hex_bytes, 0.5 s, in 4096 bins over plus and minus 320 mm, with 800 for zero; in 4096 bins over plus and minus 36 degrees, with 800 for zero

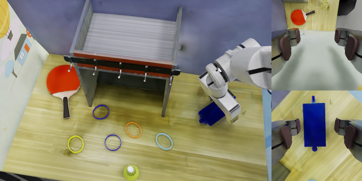R 340 1010 446, 32 92 21, 53 1 -85, 101. L -425 577 433, 2 100 -1, -15 0 -99, 102. Camera 1092, 0 89 46, 100 0 0

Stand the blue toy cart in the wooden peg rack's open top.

7ED7C485E8137EC7C1000800800800800800800000
